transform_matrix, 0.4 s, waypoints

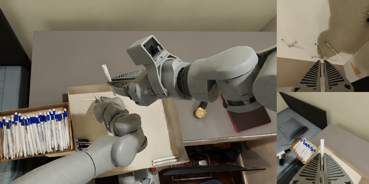R 610 -30 322, 36 48 -80, 66 -73 -14, 8. L 664 1 33, 57 19 -80, -32 95 0, 10. Camera 372 27 881, 34 -19 -92, -14 -98 15
right matrix: 0.655 0.664 0.360 0.610 0.483 -0.734 0.477 -0.030 0.581 -0.139 -0.802 0.322; gripper: 0.008
left matrix: -0.757 -0.319 0.571 0.664 -0.257 0.948 0.188 0.001 -0.601 -0.004 -0.799 0.033; gripper: 0.010

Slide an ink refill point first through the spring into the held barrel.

right matrix: 0.655 0.665 0.360 0.610 0.483 -0.734 0.477 -0.030 0.581 -0.138 -0.802 0.322; gripper: 0.005
left matrix: -0.759 -0.311 0.572 0.667 -0.250 0.950 0.185 -0.001 -0.601 -0.002 -0.799 0.032; gripper: 0.011
